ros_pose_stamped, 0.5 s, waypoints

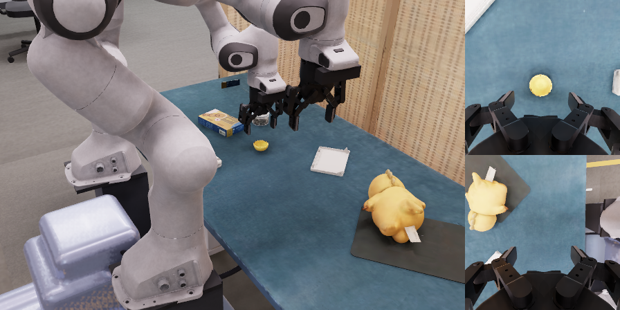R 330 -253 299, 0 3 -100, -100 4 0, 85. L 436 133 74, 0 0 -100, -100 0 0, 85. Camera -266 -999 786, 40 75 -52, 88 -47 0
right_pose: {position: {x: 0.3295, y: -0.2532, z: 0.2987}, orientation: {x: -0.692, y: 0.722, z: 0.011, w: 0.008}}
right_gripper: {position: 0.0849}
left_pose: {position: {x: 0.4359, y: 0.1334, z: 0.0737}, orientation: {x: -0.706, y: 0.708, z: 0.002, w: 0.001}}
left_gripper: {position: 0.0849}

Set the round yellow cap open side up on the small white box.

left_pose: {position: {x: 0.4380, y: 0.1321, z: 0.0544}, orientation: {x: -0.706, y: 0.708, z: 0.002, w: 0.002}}
